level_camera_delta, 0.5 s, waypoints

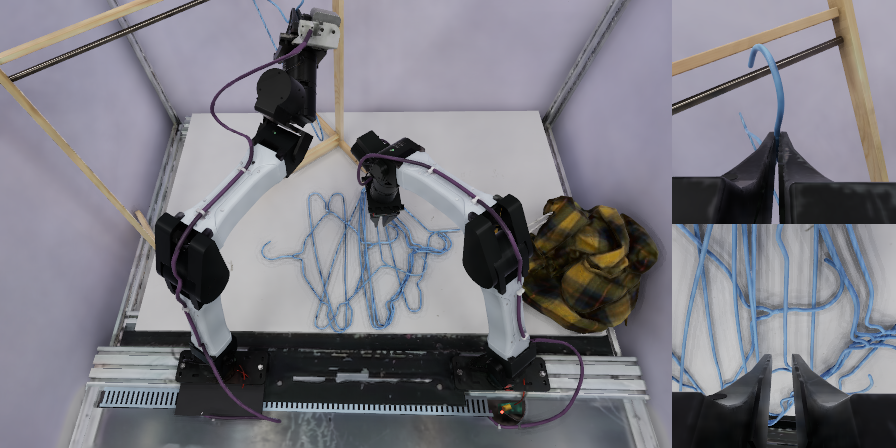R 78 857 492, -5 98 20, 99 3 10, 17. L -85 444 674, 4 -48 87, 93 34 15, 3. Camera 962, -3 87 49, 100 3 0

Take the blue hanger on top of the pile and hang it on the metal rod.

R502514495500502496501 L493496513496499489497
